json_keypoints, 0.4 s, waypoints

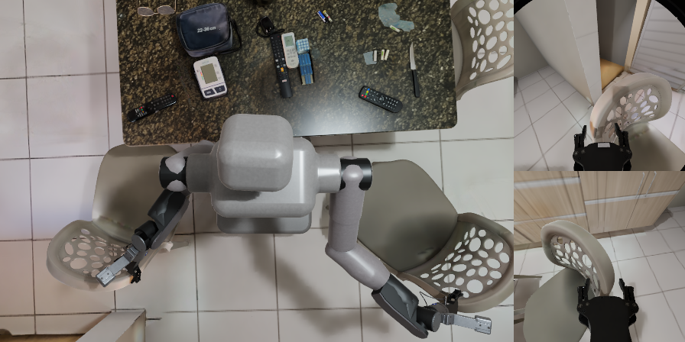R -448 -675 60, -7 -72 -69, -99 12 -2, 70. L -356 484 47, -61 46 -64, 66 74 -9, 70. Camera -3 -1 1400, 1 2 -100, 1 -100 -2
{"right": {"points": [-439.6, -588.7, 143.6, -403.6, -680.1, 61.3, -492.9, -669.5, 59.5]}, "left": {"points": [-282.6, 428.7, 123.9, -325.9, 517.4, 42.3, -385.3, 451.1, 50.7]}}

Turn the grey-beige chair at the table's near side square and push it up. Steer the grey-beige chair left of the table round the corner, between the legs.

{"right": {"points": [-443.1, -588.7, 143.0, -407.0, -680.8, 61.4, -496.6, -669.2, 58.7]}, "left": {"points": [-282.6, 424.1, 117.8, -326.0, 512.3, 35.4, -385.3, 444.6, 43.8]}}
